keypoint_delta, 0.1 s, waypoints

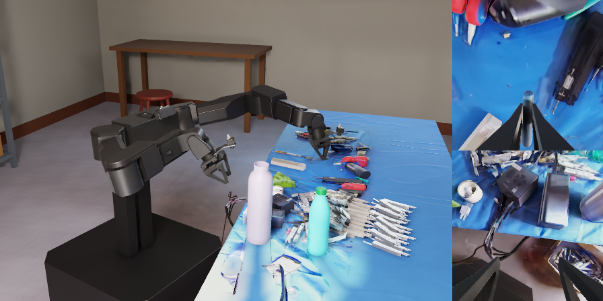R 1 665 1564, 61 79 -8, -14 0 -99, 67. L 394 720 1898, 26 96 1, 12 -3 -99, 11. Base. Camera 798, 0 34 94, 100 0 0

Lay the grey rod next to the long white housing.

R501500500499501504497502495 L490509522495502508501501487 B500500501
